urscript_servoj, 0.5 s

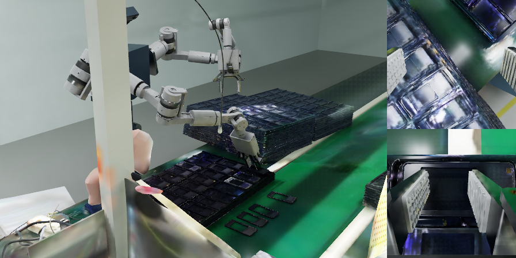R joints -25 74 32 -55 87 54 -34, 593 -43 61, 17 49 -85, 95 -33 0, 36. L joints 10 67 -61 -108 -86 111 -27, 413 197 302, 15 -31 -94, -90 -43 -1, 79. Camera 936 -1739 849, -32 88 -34, 94 34 0
servoj([-0.4362, 1.2930, 0.5633, -0.9613, 1.5136, 0.9431, -0.5884]) # right
rq_move(143) # right
servoj([0.1711, 1.1611, -1.0651, -1.8902, -1.5075, 1.9326, -0.4666]) # left
rq_move(4) # left

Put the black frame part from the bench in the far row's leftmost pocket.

servoj([-0.4390, 1.3025, 0.5686, -0.9455, 1.5153, 0.9457, -0.6006]) # right
rq_move(103) # right
servoj([0.1741, 1.1581, -1.0654, -1.8892, -1.5068, 1.9333, -0.4664]) # left
rq_move(0) # left
